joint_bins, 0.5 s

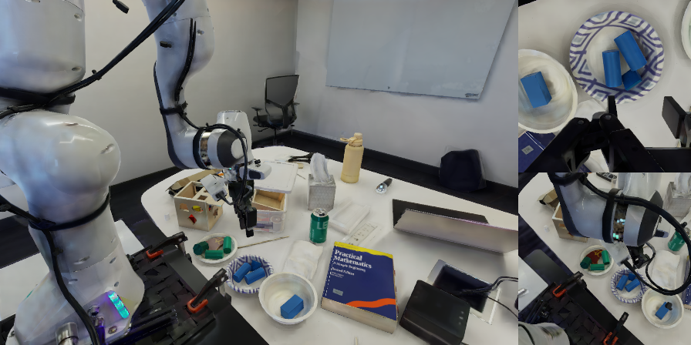R joints 18 16 -18 -156 -22 168 41, 372 -10 167, -5 -16 -99, 34 93 -16, 48. Camera -16 -470 649, 63 65 -44, 71 -70 -2

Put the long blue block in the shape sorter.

107 140 108 130 102 145 87 137
